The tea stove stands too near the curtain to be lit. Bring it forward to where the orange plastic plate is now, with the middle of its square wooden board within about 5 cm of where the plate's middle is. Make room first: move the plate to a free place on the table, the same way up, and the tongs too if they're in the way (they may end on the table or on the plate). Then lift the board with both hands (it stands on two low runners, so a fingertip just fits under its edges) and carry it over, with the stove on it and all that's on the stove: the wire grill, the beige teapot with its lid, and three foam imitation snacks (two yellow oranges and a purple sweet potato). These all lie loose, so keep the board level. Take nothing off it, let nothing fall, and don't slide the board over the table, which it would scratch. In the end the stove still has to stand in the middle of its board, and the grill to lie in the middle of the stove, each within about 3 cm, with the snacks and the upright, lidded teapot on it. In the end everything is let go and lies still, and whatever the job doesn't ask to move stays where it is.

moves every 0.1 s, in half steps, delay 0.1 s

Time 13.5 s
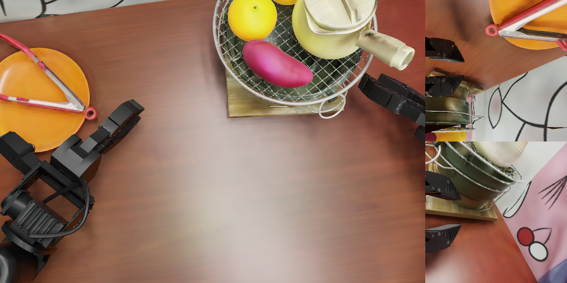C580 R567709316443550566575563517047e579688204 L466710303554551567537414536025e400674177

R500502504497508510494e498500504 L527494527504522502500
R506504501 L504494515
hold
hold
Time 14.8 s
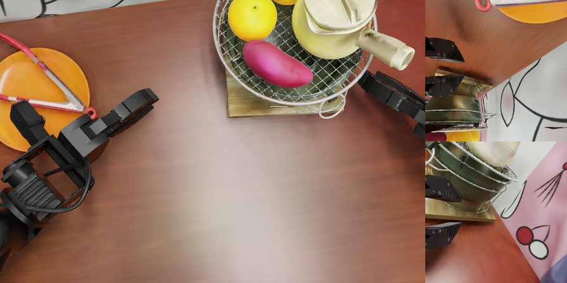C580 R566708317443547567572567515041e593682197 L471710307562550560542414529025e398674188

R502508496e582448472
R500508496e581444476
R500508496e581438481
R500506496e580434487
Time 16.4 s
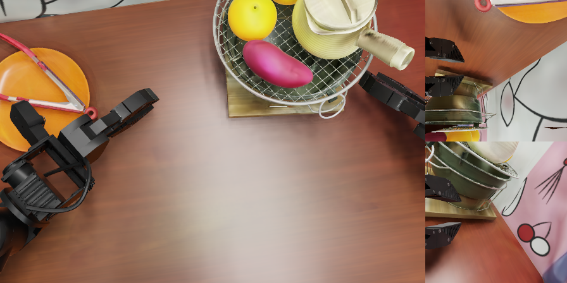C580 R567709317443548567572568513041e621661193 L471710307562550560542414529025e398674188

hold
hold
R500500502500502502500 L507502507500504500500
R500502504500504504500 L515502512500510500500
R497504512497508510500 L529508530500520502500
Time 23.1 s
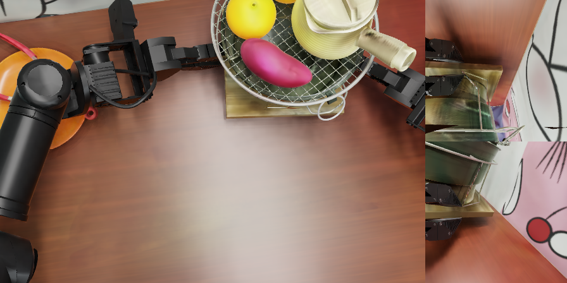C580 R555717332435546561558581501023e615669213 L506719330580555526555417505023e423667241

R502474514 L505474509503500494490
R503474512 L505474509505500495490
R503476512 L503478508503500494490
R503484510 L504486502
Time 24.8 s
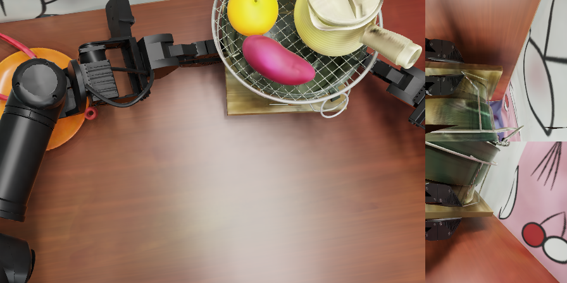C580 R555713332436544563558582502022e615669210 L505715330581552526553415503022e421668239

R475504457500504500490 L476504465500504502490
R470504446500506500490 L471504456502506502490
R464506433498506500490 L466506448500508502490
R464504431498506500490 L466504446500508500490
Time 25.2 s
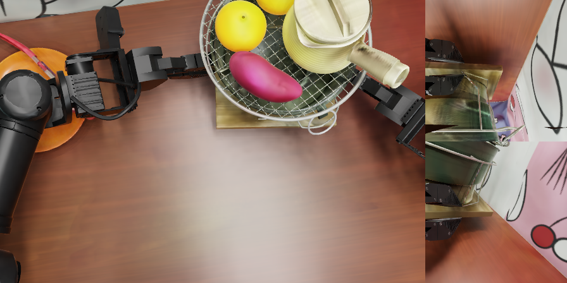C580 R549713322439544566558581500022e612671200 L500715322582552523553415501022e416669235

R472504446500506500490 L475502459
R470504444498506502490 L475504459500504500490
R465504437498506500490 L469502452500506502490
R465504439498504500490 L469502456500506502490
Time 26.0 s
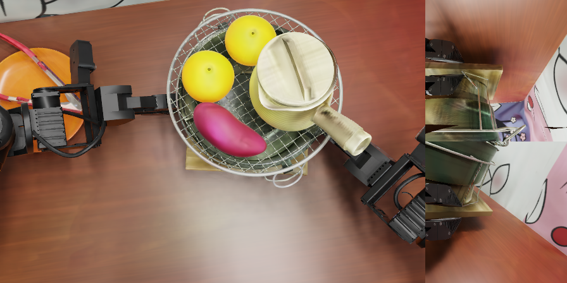C580 R538713301444544571557582495022e603670175 L489715304584552516553415497022e403668223

R460504433500506500490 L467502454502506502490
R461506435498506502490 L469504456500506502490
R461506435496506502490 L469504456500506500490
R458502432498506502490e488466450 L467500454500506500490
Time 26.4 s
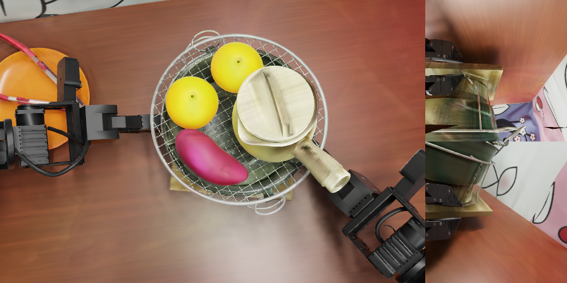C580 R533713291448543573558581493022e598666165 L484715296585552512553415494022e398667218

R461504437e501464462 L469502456
R461506435496502502490 L471504454500504502490
R459502437498504500490 L469502456500506500490
R466502448 L476500469
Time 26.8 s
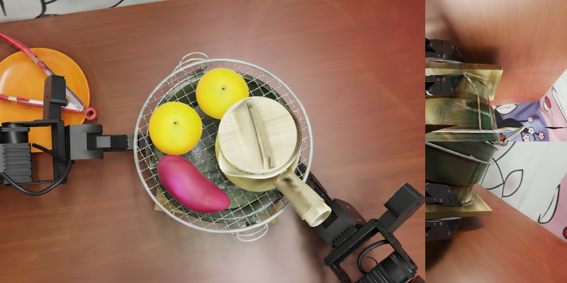C580 R526713279451543576558581491022e596660157 L477715286585552508552415492022e393665211

R473510456496502502490e511480489 L483508476502502502490
R474514463498502502490e520486500 L485512478502502500490
R472518464 L484516480
R479522473 L489520489
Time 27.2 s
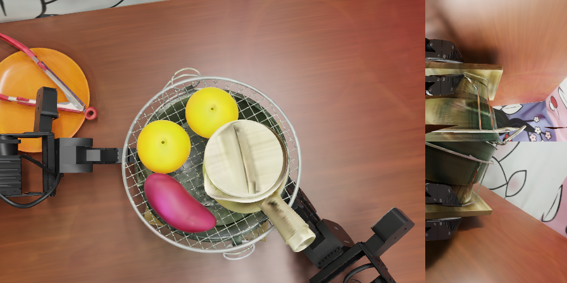C580 R523715273453543577557582489022e595657154 L474717281585552506552415491022e391663208

R486520484 L496518498
R488518486e513504512 L498516500
R489516491e518506516 L498514502
R487516490 L498516500e498496504
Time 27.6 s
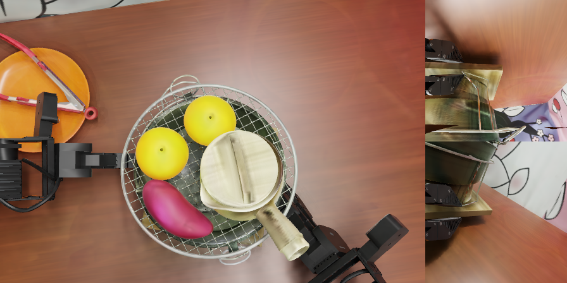C580 R523718272453543577556582489022e596657154 L474719281585552507552415490022e391664207

R487518490 L498518500e498496504
R487512490 L498514500
R487512490 L498512502
R489512491e509506511 L498512502
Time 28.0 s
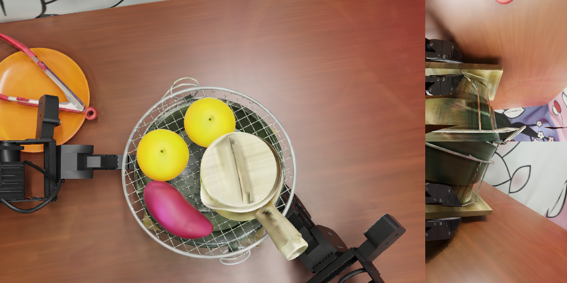C580 R523720272453544577557582489022e597658156 L474722280585552507552415490022e391663207

R489510491e511504509 L498510502
R487506490 L498508502
R487506488 L498508500
R487506488 L498508500
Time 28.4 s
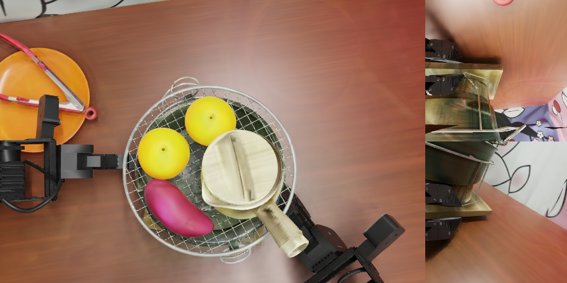C580 R523721273453543577556582489022e598659157 L474722281586551507552415490022e391664208

R487506488 L498508500
R487506488 L498508500
R489506489 L498508500
R489506489 L498506500
R489506489 L498506500
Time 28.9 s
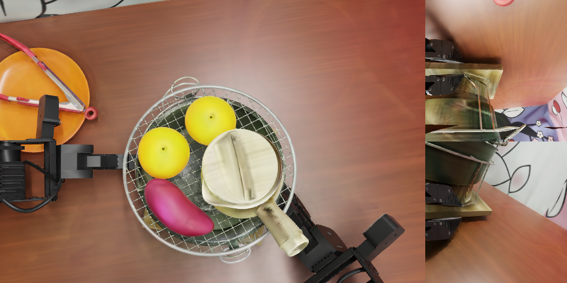C580 R523721273453543577557582489022e598659157 L474722281586551507552415490022e391664208

R489504489 L498506500
R489504489 L498506500
R489504489 L498506500
R489504489 L498506500
R489504491 L498506500
R489504491 L498506500
R489504489 L500504500
R489504489 L498504500
R489504491 L498504500
R493502495498500500514 L500502500500500502514
R498498500500500500509 L500500500500500500509
R504494497500500502507 L492496499500500500507
R515496492 L482494496
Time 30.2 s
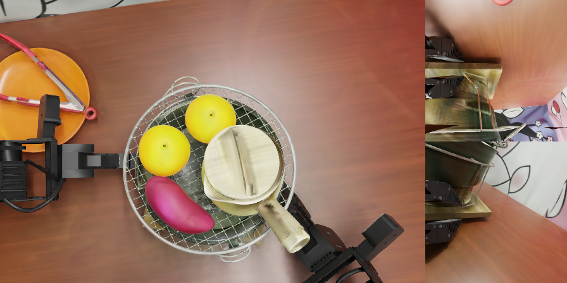C580 R523720273453542577556582489029e599658157 L474722281586551507552415490029e391663208

R526494487 L470490496
R532496482 L462486497
R545494481497500496512 L455476507500500500510
R553488482496500498512 L452468514500500502510
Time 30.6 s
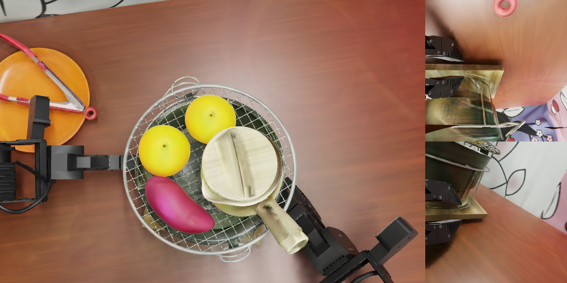C580 R528716271453541578555583490032e603653156 L468720280586551506551415490031e389661208

R554482486496500498532 L453460525500500502527
R554482488497500496526 L456454529500498500523
R541486491497500496518 L465464524500498500516
R531496490497500496507 L474478515500498502506
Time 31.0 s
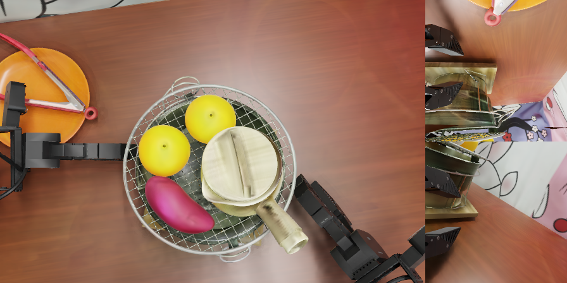C580 R537710271453541578555583490060e609645156 L462713284586551506551415491055e387657210

R517504490 L485488506e489480507
R509510491 L490494503e490482503
R503512492 L494500497
R503512492 L498498496
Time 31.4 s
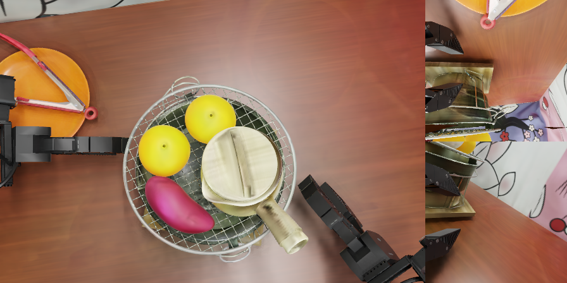C580 R539709271453542578556582490064e611642156 L460712286585552507552415491058e386655211

R505512493 L496496498
R503512494 L496496498
R502508496
hold
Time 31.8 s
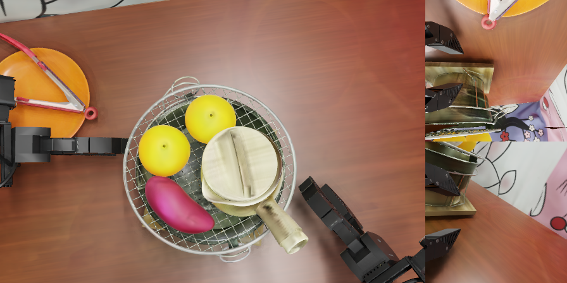C580 R540710270453543577556582489064e611642155 L459711286585552507552415491058e386655211

hold
hold
hold
hold
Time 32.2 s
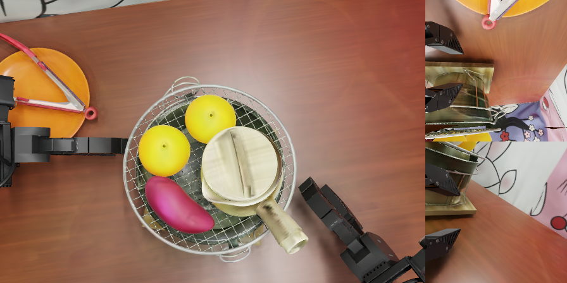C580 R540710270453543577556582489064e611642155 L459711286585552507552415491058e386655211

hold
hold
hold
hold
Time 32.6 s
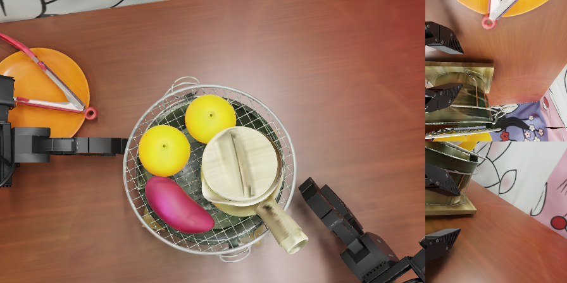C580 R540710270453543577556582489064e611642155 L459711285585552507552415491058e386655211

hold
hold
hold
hold
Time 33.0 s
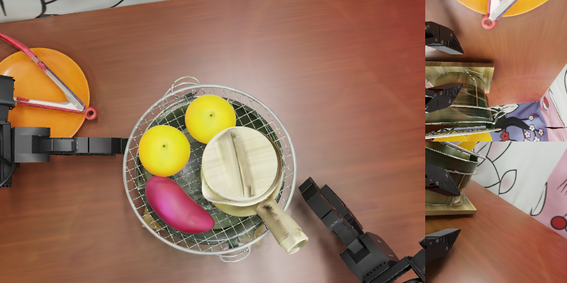C580 R540710270453543577556582489064e611642155 L459711286585552507552415491058e386655211

done
